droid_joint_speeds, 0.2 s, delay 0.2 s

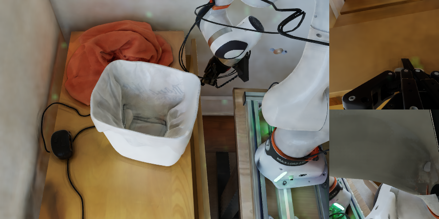R joints -88 31 30 -143 88 172 -146, 238 -338 -60, 40 4 -91, 7 99 8, 1. Camera 332 433 1022, 4 -51 -86, -100 -7 0

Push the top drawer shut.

[0.04, 0.05, 0.04, 0.06, 0.06, 0.05, 0.00, 1.00]
